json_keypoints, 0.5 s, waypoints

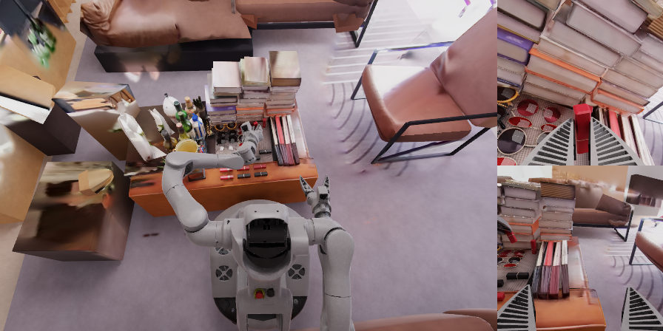R 342 -277 203, 93 -4 -36, -3 -100 4, 119. L 687 -5 166, 83 -19 -53, 7 -90 42, 18. Camera -192 44 1383, 46 0 -89, -2 -100 -1
{"right": {"points": [230.0, -271.9, 246.4, 343.7, -207.2, 200.5, 340.1, -345.9, 206.0]}, "left": {"points": [587.0, 17.0, 229.6, 687.9, -22.6, 174.5, 685.3, 12.0, 158.3]}}

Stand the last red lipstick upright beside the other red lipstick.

{"right": {"points": [230.0, -271.9, 246.4, 343.7, -207.6, 200.5, 340.1, -345.6, 206.0]}, "left": {"points": [633.6, -9.1, 141.3, 734.8, -61.0, 99.9, 744.9, -31.4, 99.4]}}
